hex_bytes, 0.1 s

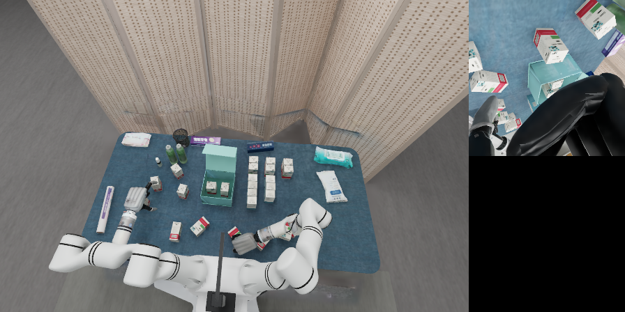R 35 1290 259, -6 98 19, -81 6 -58, 43, tips -21 94 126, -32 135 135, -30 88 80, -45 93 66, -61 88 57. L -367 1104 428, 61 70 36, -4 -42 90, 105, tips -1 57 145, 7 161 142, 18 90 83, 33 90 74, 51 91 69. Camera 1317, 0 86 51, 100 0 0

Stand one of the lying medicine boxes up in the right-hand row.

7F27F879E800800800BC5800800800800800800800800800800800800800800800800800800800800800000800800800800800800800800800800800800800800800
